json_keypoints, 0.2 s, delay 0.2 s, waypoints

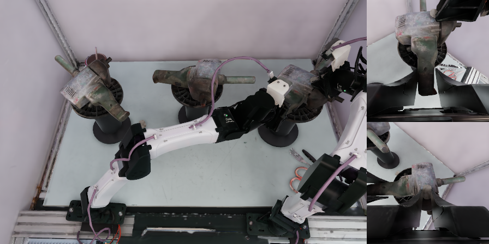R 373 -389 320, 75 47 -46, 62 -75 24, 24. L 301 -281 247, 63 -71 -31, -71 -69 13, 47. Camera -192 -49 967, 52 8 -85, 8 -100 -4
{"right": {"points": [283.0, -445.5, 375.8, 359.6, -372.3, 315.2, 386.9, -405.5, 325.7]}, "left": {"points": [225.5, -196.4, 284.4, 277.6, -304.5, 251.2, 325.1, -258.3, 242.5]}}

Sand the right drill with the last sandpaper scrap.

{"right": {"points": [317.7, -423.6, 365.8, 395.3, -357.2, 301.9, 408.8, -371.0, 307.2]}, "left": {"points": [226.2, -195.0, 284.1, 295.4, -286.7, 247.9, 310.0, -272.2, 245.2]}}
